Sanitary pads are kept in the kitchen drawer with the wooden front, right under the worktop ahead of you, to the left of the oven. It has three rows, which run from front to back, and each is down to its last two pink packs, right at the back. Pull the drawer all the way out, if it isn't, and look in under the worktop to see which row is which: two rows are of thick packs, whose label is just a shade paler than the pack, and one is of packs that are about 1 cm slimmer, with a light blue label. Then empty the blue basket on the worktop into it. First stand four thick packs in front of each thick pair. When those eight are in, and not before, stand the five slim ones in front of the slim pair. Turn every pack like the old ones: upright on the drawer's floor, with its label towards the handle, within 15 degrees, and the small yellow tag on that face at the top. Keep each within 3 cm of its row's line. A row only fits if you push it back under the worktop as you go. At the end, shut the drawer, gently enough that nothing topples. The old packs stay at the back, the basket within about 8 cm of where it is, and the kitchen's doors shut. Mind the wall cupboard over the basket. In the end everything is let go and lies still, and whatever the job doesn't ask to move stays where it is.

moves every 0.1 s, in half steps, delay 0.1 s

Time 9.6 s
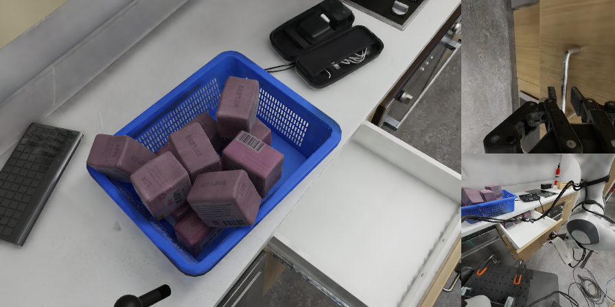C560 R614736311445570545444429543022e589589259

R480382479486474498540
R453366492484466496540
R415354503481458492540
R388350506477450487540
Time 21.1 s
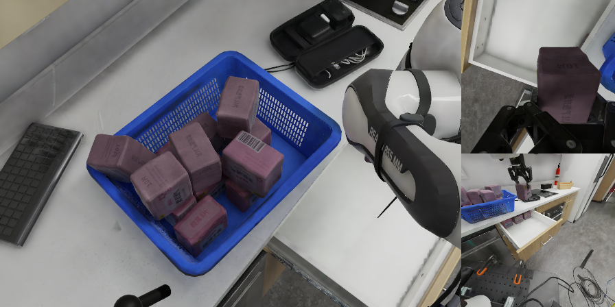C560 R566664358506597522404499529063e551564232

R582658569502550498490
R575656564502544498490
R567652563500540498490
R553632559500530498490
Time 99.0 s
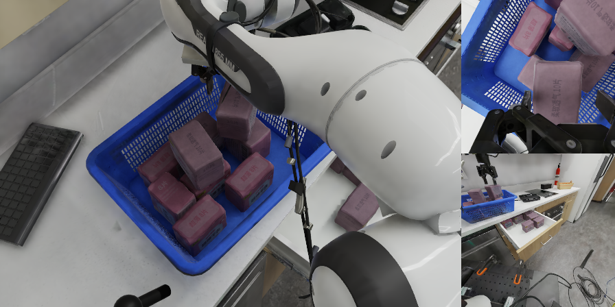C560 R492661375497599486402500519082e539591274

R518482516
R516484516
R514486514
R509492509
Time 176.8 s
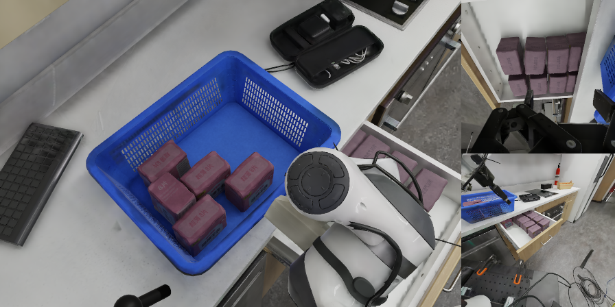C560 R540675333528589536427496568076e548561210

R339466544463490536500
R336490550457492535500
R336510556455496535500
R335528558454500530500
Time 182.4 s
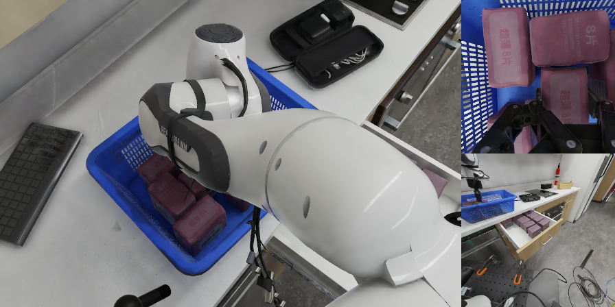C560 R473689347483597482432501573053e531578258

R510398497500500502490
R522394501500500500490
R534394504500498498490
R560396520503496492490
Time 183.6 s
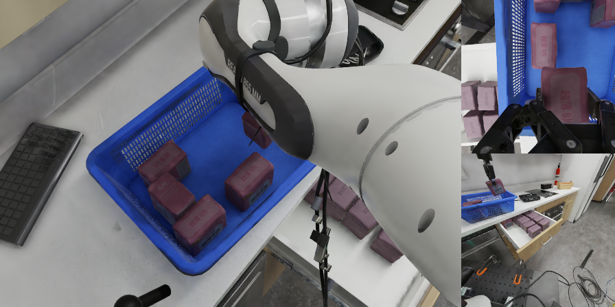C560 R507658362492600495427498568053e541572251

R610474383490492499490
R596484347486496502490
R585492325483496506490
R570518327485498510490
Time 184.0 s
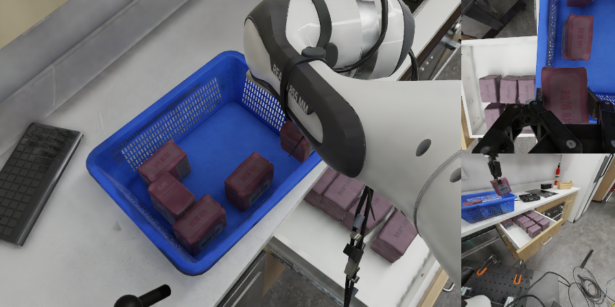C560 R525655351495599491425502566053e546567240

R561538336484498512490
R555576364488496515490
R554606390490496515490
R549636428496494516490
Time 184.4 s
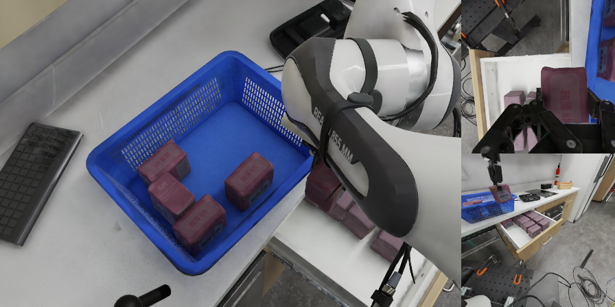C560 R535662330491598482425505566053e548563228

R548654456498494514490
R537656476500494512490
R531654492503494510490
R520636503503496508490
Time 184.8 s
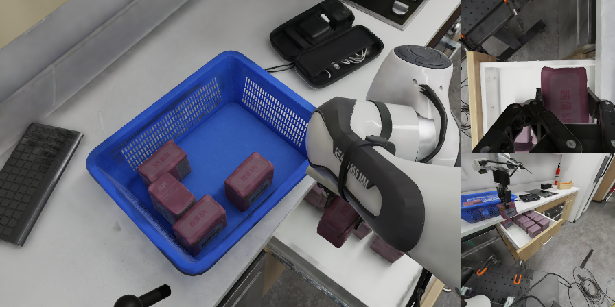C560 R542684322487597479423504564053e549563230

R513618506503498506490
R507586509503498506490
R503562508
R503532510
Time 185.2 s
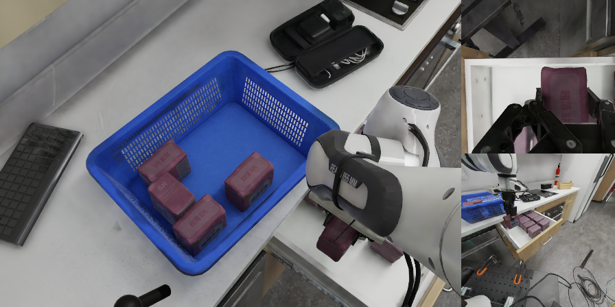C560 R544701321486597478423503563053e549566239

R503512508
R501500508
R501496508
R501496508
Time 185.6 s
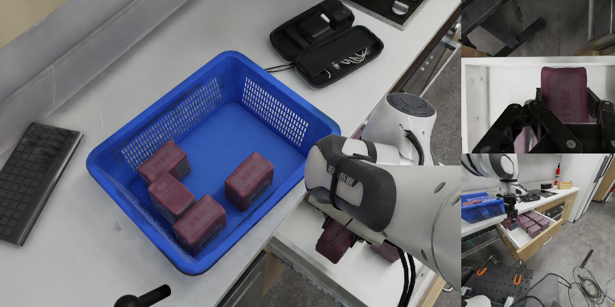C560 R544705322485596478422502563053e549567243

R501496508
R501496506
R501496504
hold
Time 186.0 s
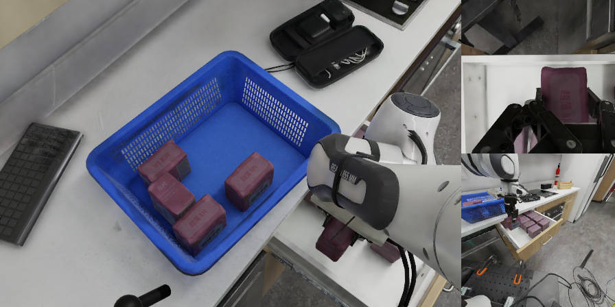C560 R544705323484597480422500563052e550567243

hold
R496498499
hold
hold
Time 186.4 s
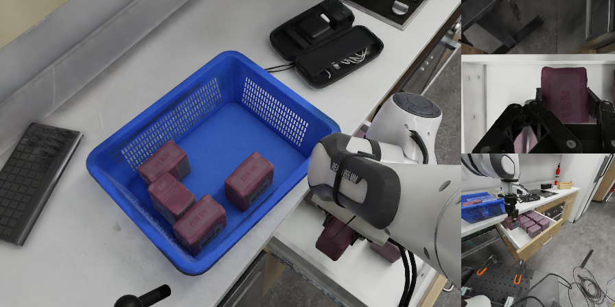C560 R544705323484597480422500562052e550567243

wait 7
R502514498
R502528498
R504552499
R504574501500500502490
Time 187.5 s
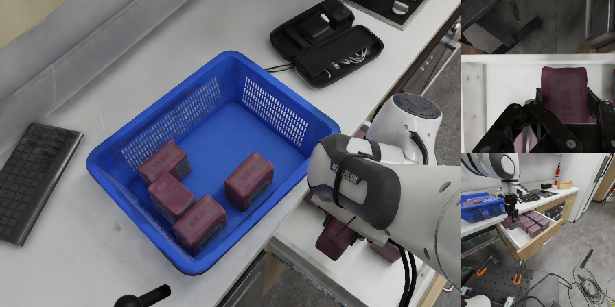C560 R544705323483597480422499563052e550567242

R504596502
R504608502
R503610504
R501608504
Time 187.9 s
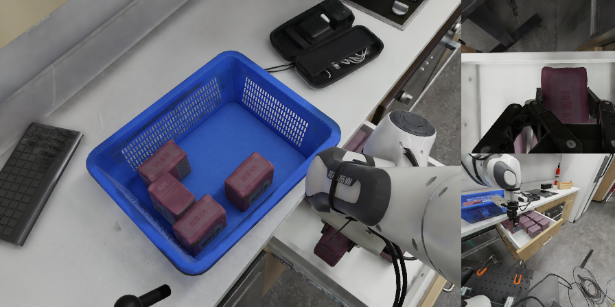C560 R544716322483597481423499563052e550570249

R499594506
R499580508
R501554510
R500534514
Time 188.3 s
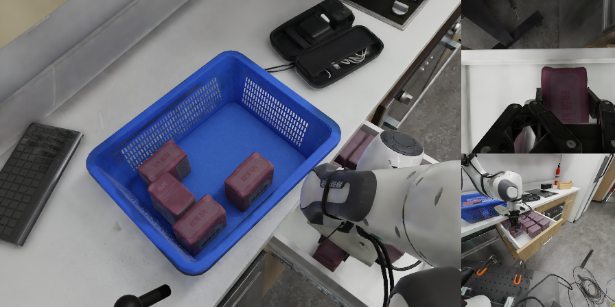C560 R544728321483597481423499563052e550575257

R500520514
R500514514
R500512512
R501514510
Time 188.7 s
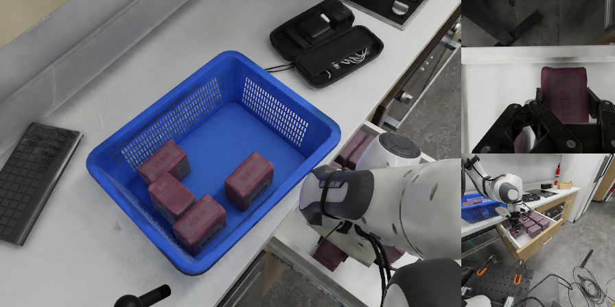C560 R544730322483597481423499563052e550576259

R501514508
R499512506
R499508504
hold
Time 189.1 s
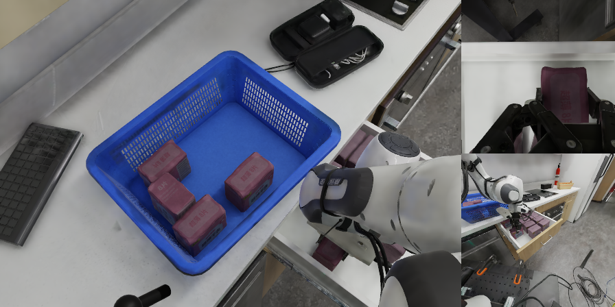C560 R544731323483597480422499563052e550577260

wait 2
R500496498
R501496496
R501496496
R501496496
R501496496
R501496496
R501496496
R501496496
R501496496
R501496496
R499496496
R499496496
R499498496
R501498496
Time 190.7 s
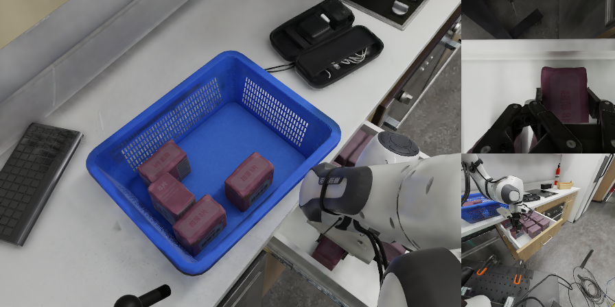C560 R544731323483596480422499563052e550578261

hold
hold
hold
hold
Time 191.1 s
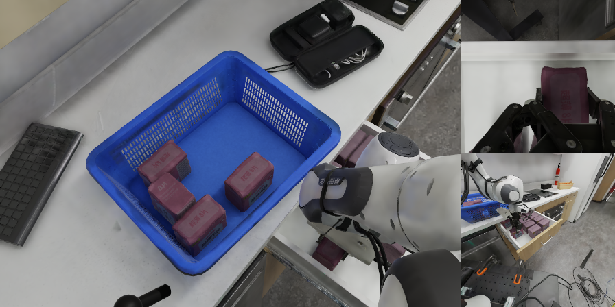C560 R544731323483596480422499563052e550577261

hold
R500500500500500500514
R500500502500500500514
R500500502500500500514
R500498502500500500509
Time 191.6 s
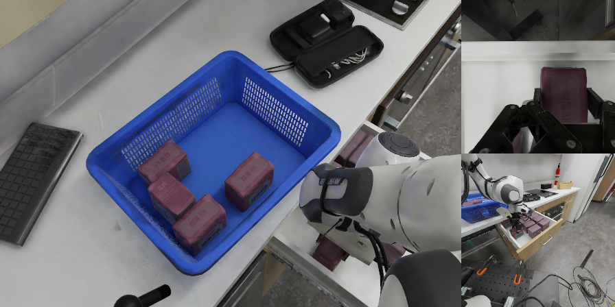C560 R544731323483596480422499563061e550577261

R502480502
R503462504
R505424507
R507394505
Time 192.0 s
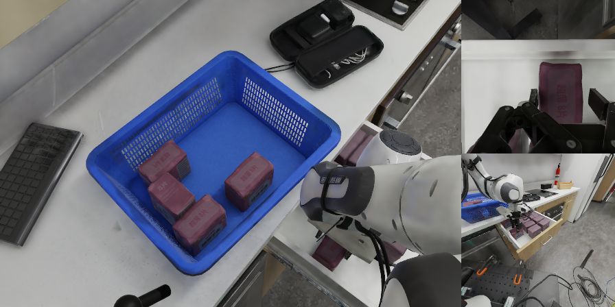C560 R545729324482597481422498563066e550576259

R507358507496500499508
R507332507496502498508
R499318508499504496507
R489314507499506496500
